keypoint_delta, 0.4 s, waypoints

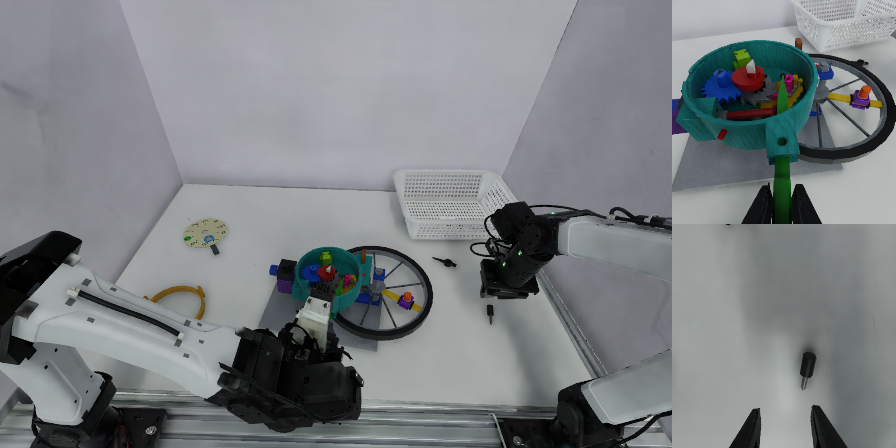R 362 582 436, 0 98 21, 99 2 -11, 33. L -9 512 304, 26 44 86, 95 1 -30, 10. Camera 666, 2 66 75, 100 -2 0

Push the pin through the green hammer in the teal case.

R504517502530504499519495489 L500500500491500503509500497
